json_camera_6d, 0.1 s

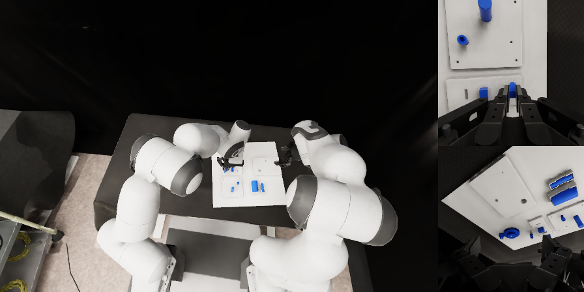R 297 50 1126, -51 18 84, -51 72 -47, 85. L 37 118 1223, -21 63 74, -98 -9 -19, 9. Camera 1156, 2 -53 -85
{"right": {"position": [0.297, 0.050, 1.126], "rotation": [0.693, 0.666, 0.276, -0.509, 0.724, -0.466], "gripper": 0.085}, "left": {"position": [0.037, 0.118, 1.223], "rotation": [0.051, 0.767, -0.639, -0.977, -0.095, -0.191], "gripper": 0.009}}

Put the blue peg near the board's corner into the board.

{"right": {"position": [0.297, 0.050, 1.125], "rotation": [0.693, 0.666, 0.276, -0.509, 0.724, -0.466], "gripper": 0.085}, "left": {"position": [0.039, 0.119, 1.227], "rotation": [0.047, 0.769, -0.638, -0.978, -0.095, -0.187], "gripper": 0.000}}
